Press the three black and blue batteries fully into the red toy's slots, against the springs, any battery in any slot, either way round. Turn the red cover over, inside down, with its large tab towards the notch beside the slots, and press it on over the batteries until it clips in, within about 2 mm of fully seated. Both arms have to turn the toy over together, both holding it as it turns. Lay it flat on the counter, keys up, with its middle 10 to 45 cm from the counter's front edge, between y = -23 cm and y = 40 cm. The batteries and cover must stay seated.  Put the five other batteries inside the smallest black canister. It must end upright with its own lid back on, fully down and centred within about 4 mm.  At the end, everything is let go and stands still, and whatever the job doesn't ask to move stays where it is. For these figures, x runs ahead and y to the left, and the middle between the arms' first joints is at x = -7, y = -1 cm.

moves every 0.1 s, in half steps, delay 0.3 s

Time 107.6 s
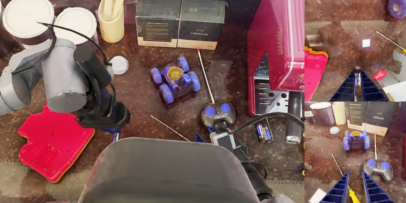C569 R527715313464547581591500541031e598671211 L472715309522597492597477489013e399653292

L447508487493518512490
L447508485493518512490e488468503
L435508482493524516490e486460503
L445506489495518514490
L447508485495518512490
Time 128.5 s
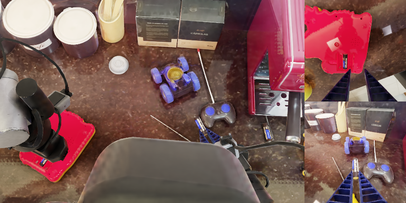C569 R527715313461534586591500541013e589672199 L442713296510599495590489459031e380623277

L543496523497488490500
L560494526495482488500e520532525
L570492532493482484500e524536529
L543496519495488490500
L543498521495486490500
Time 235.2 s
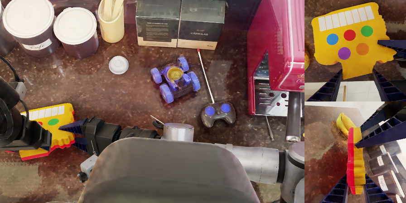C569 R441713309404525516487417554029e570676277 L430706297511599500599489503067e375611262

R495502488514494501490 L502520496500498496500
R495502490518494501490 L502520498500498494500
R495502490516494501490 L500520498
R496502492514494501490 L500518500502498496500
R496500492510496501490 L500512502
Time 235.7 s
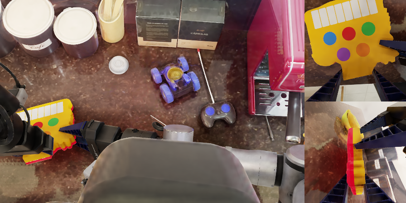C569 R441715309404524516484409538029e569678276 L430711296515599500599485505067e374612262

R495500490508496500490 L500512502
R495500490512494499490 L500512502500500498500
R495502490512494499490 L500514502
R495502490510494499490 L500512502502498496500
R495502490510494499490 L502512504
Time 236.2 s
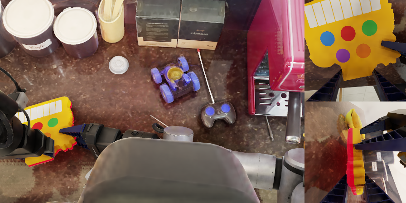C569 R440716309404523516481405527029e569679275 L430714295517599500598483505068e374613262

R495502490510496501490 L500512504
R497502488506496502490 L500508504
R497502488506496500490 L502508504502500498500
R497502490510494499490 L502510504502500496500
R497504490512494499490 L502512504
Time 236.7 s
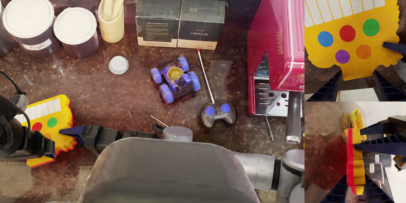C569 R440717309404523516480404518029e568680274 L431717295518598501598482506067e374614262

R497504488510496499490 L502510504
R497504488510496499490 L502510504502500496500
R497504490510496499490 L502510504
R497504490508496500490 L502508506
R497504490 L502504506
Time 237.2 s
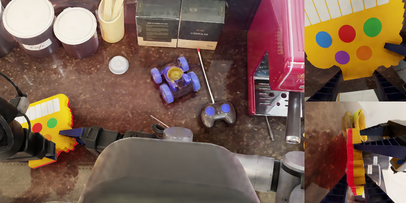C569 R440718309404523516478403507029e568680273 L431719294521598500598479506067e374615262

R497502490 L500502506
R497502490 L500500506
R497502490 L500500506
R497502490 L500500506
R497502490 L500500506
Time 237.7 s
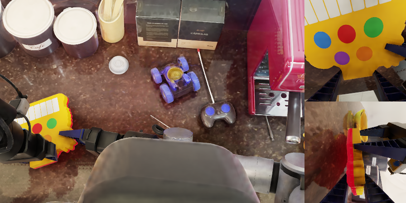C569 R440718309404523516478403504029e568681273 L431720294521598501598479506067e374615262

R497502490 L500500506
R497502490 L502500506
R497502490500498500524 L502500506502500498504
R497502490500498500524 L502500506
R499502490500498500519 L500500504
R506508502 L496502502
R506508502
R502504502
hold
R514500499
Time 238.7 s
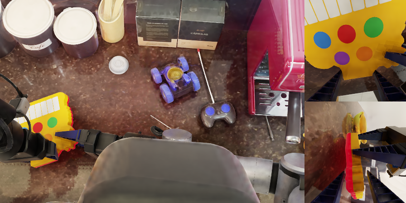C569 R439718307404522515478402504051e568681273 L431721295522597501597478506067e374615262

R524496499
R528492494
R522490495
R522492495
R524490495
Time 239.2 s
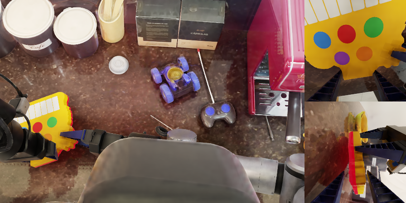C569 R444718307404523515477403503051e571680272 L431721295522597501597478506067e374615262

R524490497
R522490497
R512494497
R510492497 L500504500498500506500
R512486499 L500510500499500510500
